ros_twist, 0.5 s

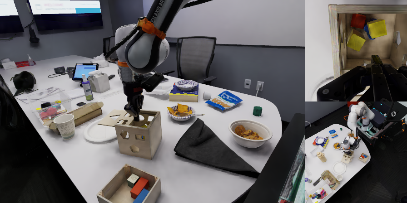R 573 204 132, 1 2 -100, -44 90 1, 0. Camera 68 550 483, 68 -60 -42, -68 -73 -8

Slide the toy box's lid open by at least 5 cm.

twist: {linear: {x: 0.023, y: 0.012, z: 0.001}, angular: {x: 0.00, y: 0.00, z: 0.00}}
gripper: {position: 0.000}
